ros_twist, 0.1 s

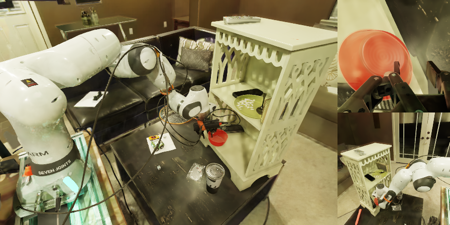R 704 92 132, 23 -10 -97, -80 55 -24, 40. Camera 114 -496 895, 40 71 -58, 86 -51 -4

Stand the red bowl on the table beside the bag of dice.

twist: {linear: {x: 0.000, y: 0.002, z: 0.004}, angular: {x: 0.04, y: 0.01, z: 0.00}}
gripper: {position: 0.000}
